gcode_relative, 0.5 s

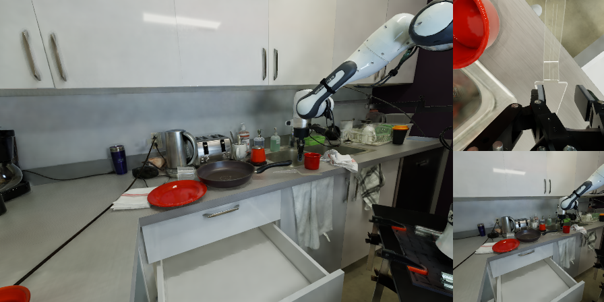R 511 -270 94, 2 -1 -100, -20 98 -2, 39. Camera 359 716 375, 51 -83 -23, -86 -51 -6

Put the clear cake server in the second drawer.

G91 G1 X0.1 Y-0.5 Z0.3 A-0.2 B-0.2 C0.0 S38.3
